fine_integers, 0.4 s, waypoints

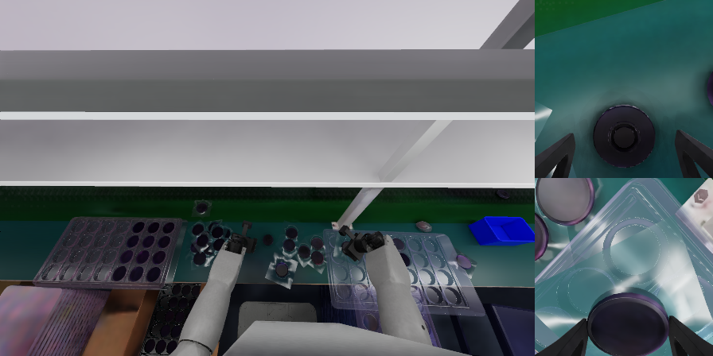R 403 -317 80, 16 18 -97, 71 -70 -1, 62. L 437 180 36, 41 -10 -91, -26 -97 0, 79. Base. Camera 164 59 1012, 56 2 -83, 2 -100 -1
40325,-31746,8002,-27864,-11705,-3375,6225,43686,18023,3576,29928,-3952,6597,7915,0,0,0

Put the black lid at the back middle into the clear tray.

39382,-33864,7630,-27713,-11545,-4028,5037,43672,18021,3565,29928,-3949,6592,7909,-1,-4,3
